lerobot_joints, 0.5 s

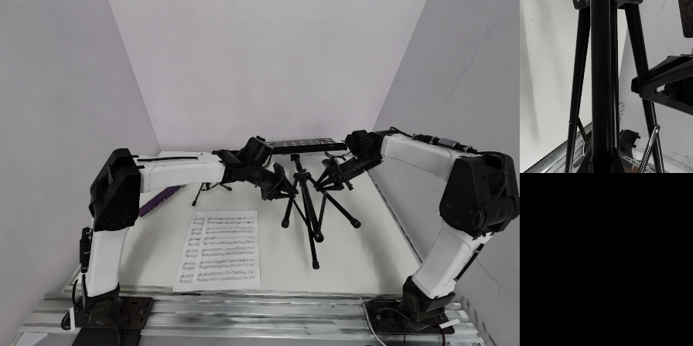R joints 14 102 85 -62 -49 25, 320 -186 198, -7 76 -64, 12 65 75, 13. L joints -52 117 97 -17 29 -74, 285 -97 203, 4 -84 -55, 10 -54 84, 13. Camera -169 14 676, 76 -1 -66, 1 -100 2
{"right_j1.pos": 14.3, "right_j2.pos": 101.6, "right_j3.pos": 84.8, "right_j4.pos": -61.7, "right_j5.pos": -49.1, "right_j6.pos": 24.8, "right_grip.pos": 14, "left_j1.pos": -52.0, "left_j2.pos": 116.9, "left_j3.pos": 96.7, "left_j4.pos": -17.0, "left_j5.pos": 29.0, "left_j6.pos": -73.8, "left_grip.pos": 14}

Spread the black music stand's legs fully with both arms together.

{"right_j1.pos": 13.9, "right_j2.pos": 100.4, "right_j3.pos": 85.4, "right_j4.pos": -57.6, "right_j5.pos": -53.3, "right_j6.pos": 20.8, "right_grip.pos": 0, "left_j1.pos": -51.9, "left_j2.pos": 114.0, "left_j3.pos": 95.0, "left_j4.pos": -15.9, "left_j5.pos": 32.7, "left_j6.pos": -74.3, "left_grip.pos": 0}
